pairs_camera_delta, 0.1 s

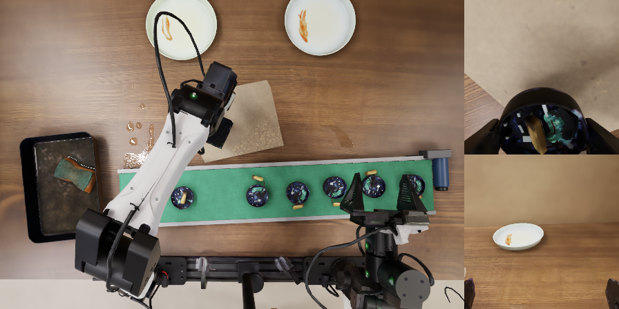R 298 50 562, 4 -100 6, 100 4 1, 94. L -58 -60 701, -2 5 100, 91 41 -1, 56. Camera 749, 0 -1 -100

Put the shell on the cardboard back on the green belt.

R: position x=+0 y=+0 z=+0 | L: position x=+17 y=+34 z=-46 rotation rx=+3.6 ry=+2.0 rz=+0.7 grip=-10
